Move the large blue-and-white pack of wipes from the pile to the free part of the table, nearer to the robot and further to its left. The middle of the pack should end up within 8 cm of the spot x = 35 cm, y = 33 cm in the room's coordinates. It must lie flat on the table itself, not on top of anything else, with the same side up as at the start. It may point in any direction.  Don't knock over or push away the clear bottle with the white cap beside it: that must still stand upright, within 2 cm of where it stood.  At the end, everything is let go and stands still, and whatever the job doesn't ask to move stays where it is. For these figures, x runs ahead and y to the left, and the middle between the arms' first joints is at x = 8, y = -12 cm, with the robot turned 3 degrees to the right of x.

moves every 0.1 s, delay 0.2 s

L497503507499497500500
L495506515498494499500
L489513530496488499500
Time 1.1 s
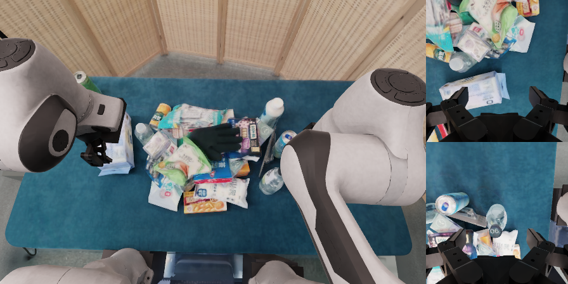C569 R560645292501600498496498400085e552559175 L435643304500600501495501400085e427558186

L485521544494482498500
L481530558491478497500
L479536567489475496500
L479541572488473495500
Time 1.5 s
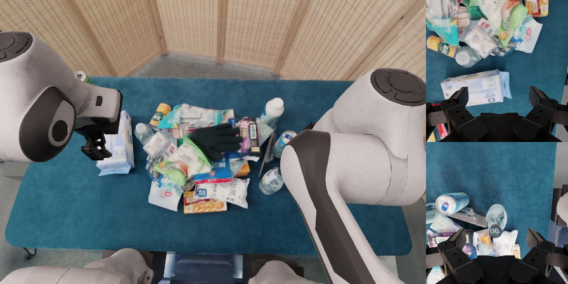C569 R560645292501600498496498400085e552559175 L431645311501600500508500400085e428555196

L480544574488472495500
L481546573489472495500
L482547571489472495500
L483550567490472495500
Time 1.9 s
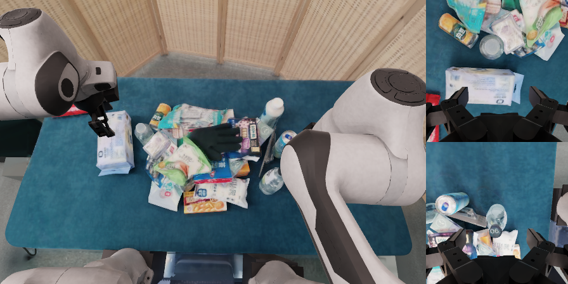C569 R560645292501600498496498400085e552559175 L424655330506599491533490406085e428552222

L484552563490472495500
L486552554491474496500
L489551545492477496500
L493541533494482497500
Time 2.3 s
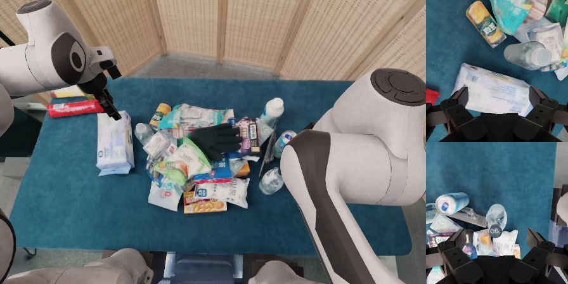C569 R560645292501600498496498400085e552559175 L419669346513598485556480419085e427556247

L497532524496486498500
L499518515498490498500
L501508510499493498500
L501503507500495498500
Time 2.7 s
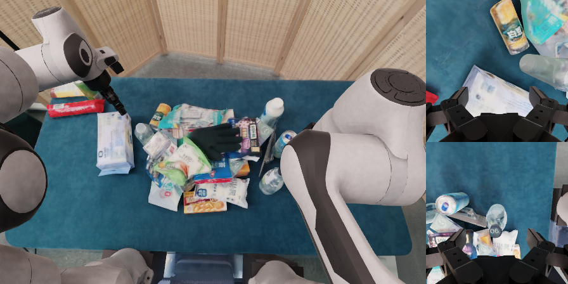C569 R560645292501600498496498400085e552559175 L417680353516597481566475429085e425562260

L501501505500496499500
L501502504500497499500
L501503503499497499500
L501503503499497499500
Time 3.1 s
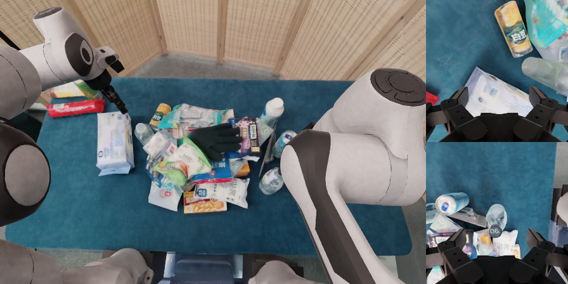C569 R560645292501600498496498400085e552559175 L417680354517597482567475430085e425562261

L501503502
L500503502
L500503501
hold
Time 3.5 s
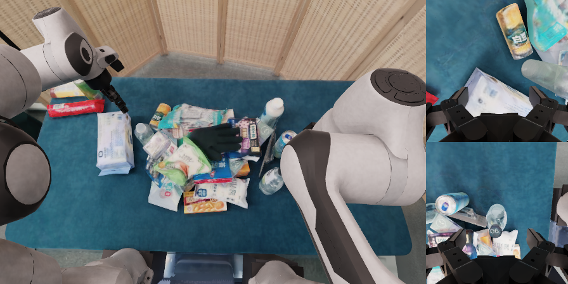C569 R560645292501600498496498400085e552559175 L417681355518597482569474432085e425563262

hold
hold
L500498499
L500498498
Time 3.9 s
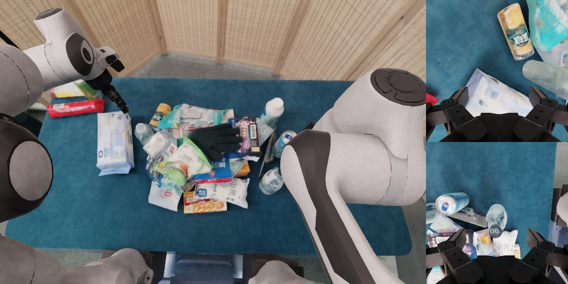C569 R560645292501600498496498400085e552559175 L417682355518597482569474432085e425563263

L500498498
L500499498
hold
hold
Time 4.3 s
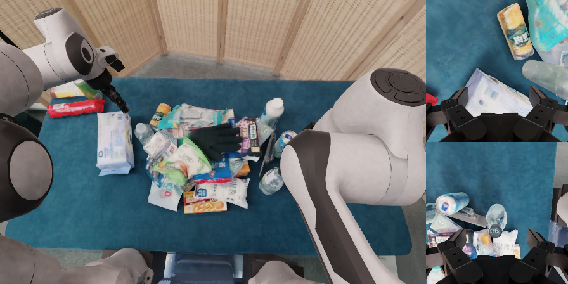C569 R560645292501600498496498400085e552559175 L417682355518596481569474432085e425564264

hold
L501506499
L501514500
L501526500
L501538500
L501547501
L501551501
L502547501
L503541502502503499500
